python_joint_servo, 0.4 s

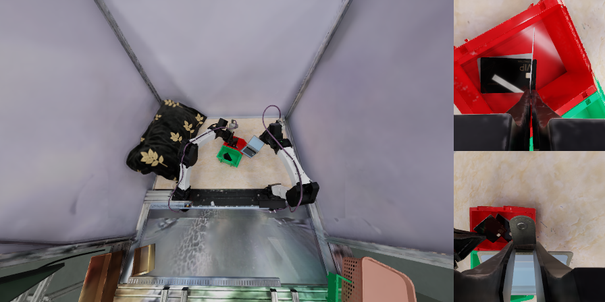R joints 10 68 64 -34 6 42, 346 -240 247, 78 4 -62, -35 -80 -49, 20. L joints -32 124 101 -30 25 7, 409 -35 102, 23 -65 -73, -78 -57 27, 0. Camera -165 -26 972, 49 3 -87, 0 -100 -4
right.servo_j([0.168, 1.191, 1.125, -0.593, 0.105, 0.740])
right.gripper.move(0.020)
left.servo_j([-0.565, 2.166, 1.757, -0.516, 0.440, 0.123])
left.gripper.move(0.000)

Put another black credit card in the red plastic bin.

right.gripper.move(0.000)
left.servo_j([-0.557, 2.196, 1.731, -0.492, 0.440, 0.121])
